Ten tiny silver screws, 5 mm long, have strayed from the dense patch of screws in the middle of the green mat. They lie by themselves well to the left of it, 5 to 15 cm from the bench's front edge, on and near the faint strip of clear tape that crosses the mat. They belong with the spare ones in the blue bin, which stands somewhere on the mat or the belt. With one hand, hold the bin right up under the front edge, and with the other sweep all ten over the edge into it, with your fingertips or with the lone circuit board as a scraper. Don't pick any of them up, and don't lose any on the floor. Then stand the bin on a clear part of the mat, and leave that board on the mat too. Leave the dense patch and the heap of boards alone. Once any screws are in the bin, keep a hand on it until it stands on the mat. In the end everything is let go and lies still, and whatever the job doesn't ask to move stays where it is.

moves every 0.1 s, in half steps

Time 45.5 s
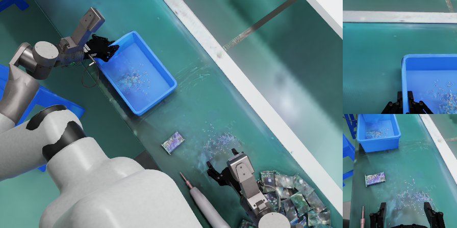C578 R532744274466564569590500544069e562702149 L457759364562567541560494420009e383698262

hold
L500504500
L500506500
L500506500
L500506500
L500506500
L500506497
L500506497
L500506497
L498506499
L500506497
L500506497497500500526
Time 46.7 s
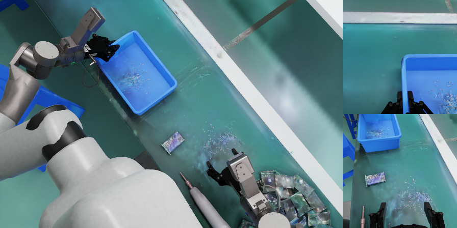C578 R532744274466564569590500545069e562702149 L457760364562566541559494420011e383698263

L500506497497500500526
L498504499500500500520
hold
hold
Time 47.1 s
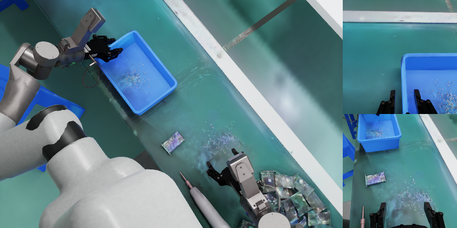C578 R532744274466564569590500545069e562702149 L457760364562567541559494420033e383698263

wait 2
L496486499
L493474500
L485446504
L482426504
